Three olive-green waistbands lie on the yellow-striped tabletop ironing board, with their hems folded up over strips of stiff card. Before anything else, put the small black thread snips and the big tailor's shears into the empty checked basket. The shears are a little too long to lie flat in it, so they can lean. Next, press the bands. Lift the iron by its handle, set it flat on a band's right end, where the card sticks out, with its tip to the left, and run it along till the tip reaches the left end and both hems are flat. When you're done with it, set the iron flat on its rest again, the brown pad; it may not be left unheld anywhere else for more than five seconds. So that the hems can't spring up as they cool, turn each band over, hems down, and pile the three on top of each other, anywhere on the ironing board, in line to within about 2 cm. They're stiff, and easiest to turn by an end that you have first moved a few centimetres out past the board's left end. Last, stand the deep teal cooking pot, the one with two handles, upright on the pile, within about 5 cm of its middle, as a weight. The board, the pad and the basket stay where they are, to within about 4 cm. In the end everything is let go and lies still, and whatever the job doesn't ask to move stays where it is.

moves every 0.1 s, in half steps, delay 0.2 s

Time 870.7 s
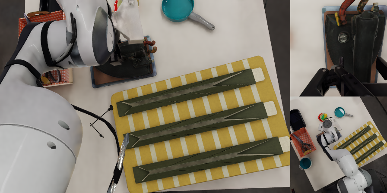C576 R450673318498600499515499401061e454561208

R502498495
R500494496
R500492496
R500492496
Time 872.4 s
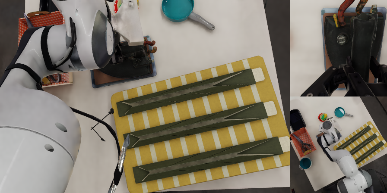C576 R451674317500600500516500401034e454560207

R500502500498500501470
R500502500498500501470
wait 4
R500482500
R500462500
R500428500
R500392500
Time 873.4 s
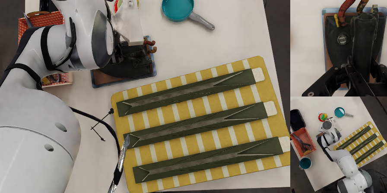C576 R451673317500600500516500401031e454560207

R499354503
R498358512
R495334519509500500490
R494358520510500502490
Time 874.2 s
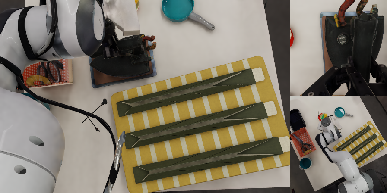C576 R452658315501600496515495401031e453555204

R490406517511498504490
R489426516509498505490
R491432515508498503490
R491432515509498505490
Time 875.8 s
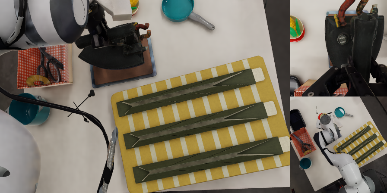C576 R451641316499600499516499401031e452550199

R502498506
hold
hold
hold
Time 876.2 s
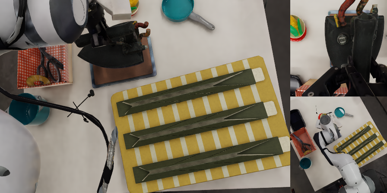C576 R451641317499600500516500401031e453550200

hold
R525498483
R548494466
R560492457
R572486440
R575482431
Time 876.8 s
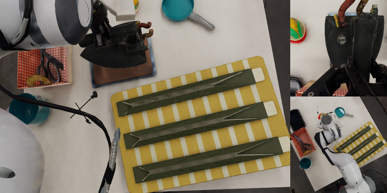C576 R454642317499600500516500401031e453550199

R574478424
R556480434
R558482433499496498490
R560482433
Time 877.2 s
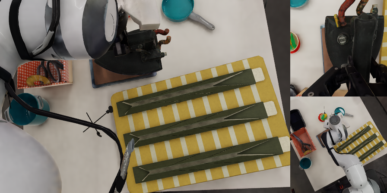C576 R466641310499600500515500401031e456546194

R566484430
R556484439
R560484437
R562482436
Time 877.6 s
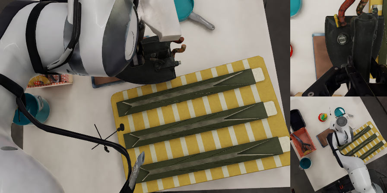C576 R475640303500600499516499401031e458542188

R568482431
R555484441
R559484440
R561484439502496499490
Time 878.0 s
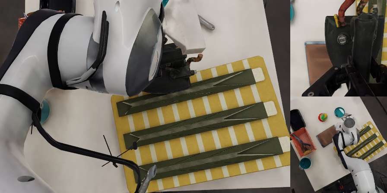C576 R485639295500600499516499401031e459539184

R567484434
R550484445
R554484444
R554484444
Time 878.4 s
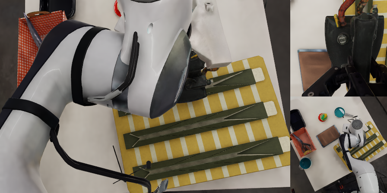C576 R495639288500600499517499401031e460537180

R560486441
R564486437
R572488434501496502490
R574490433
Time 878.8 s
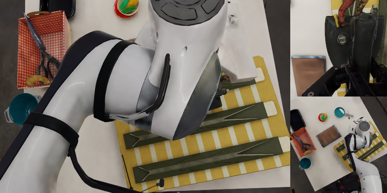C576 R504638282500600499518499402031e461536176

R574490433
R555490446
R554492448
R554492448
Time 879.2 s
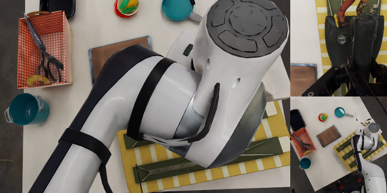C576 R516639273499600499518499402031e463535173

R562494443
R552492449
R558492447502498499490
R559494444
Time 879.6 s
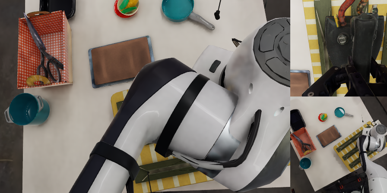C576 R526640266499600499519499402031e465535172

R564494442
R553494451
R557496449502496499490
R558498449
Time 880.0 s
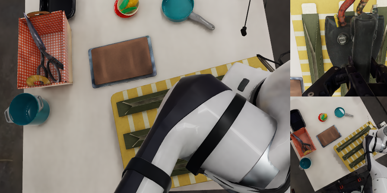C576 R536641259500600499519499402031e466534170

R562500447
R554500455
R551502461
R546502469
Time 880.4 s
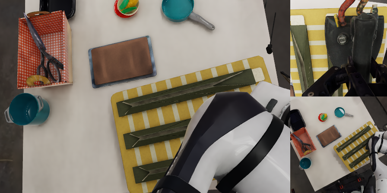C576 R545641251500600499520499402031e468535169

R540504476
R535504480
R530502485
R528500488
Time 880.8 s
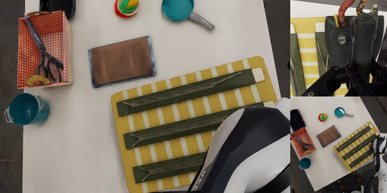C576 R551642245500600499520499402031e470535168

R525498492
R525496493
R525496493
R526496495
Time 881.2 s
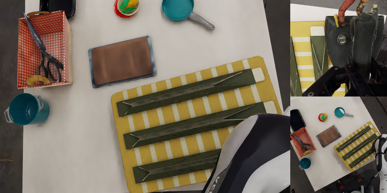C576 R554643243500600499520499402031e471535168

R523494497
R520494500
R515492504
R514492507
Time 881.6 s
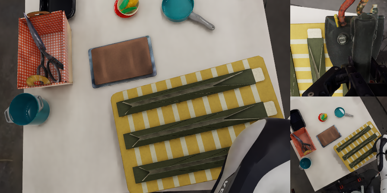C576 R556643241500600499520499402031e471535168

R512492508
R514492507
R511494506
R508496503
hold
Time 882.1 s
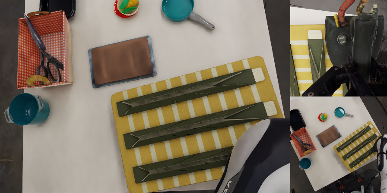C576 R557643241500600500520500402031e472535168

hold
R493500499
R493500499
R495498498
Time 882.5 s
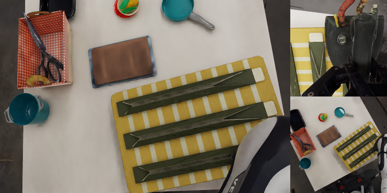C576 R559643242500600500521500402031e473536168

R497498499
hold
hold
hold
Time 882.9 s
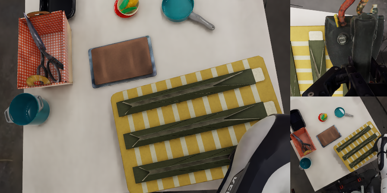C576 R558643242500600499521500402031e473536169

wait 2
R499512498
R499526498
R499536498
R500544500
R501544502
R501542502
R501534502
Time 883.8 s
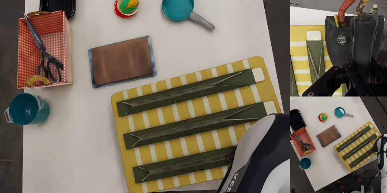C576 R558646242498600498521499402031e474537170

R500528500
R481520497
R464514492
R437510486
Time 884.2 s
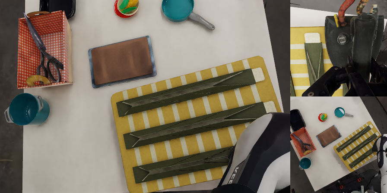C576 R558650242498600498521498402031e475538171

R410510478
R389510470
R376510464
R371510460
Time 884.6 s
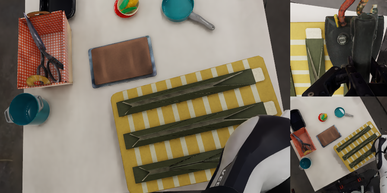C576 R554650242499600499522499402031e472536170

R372510457
R376510456
R380510454
R382510453
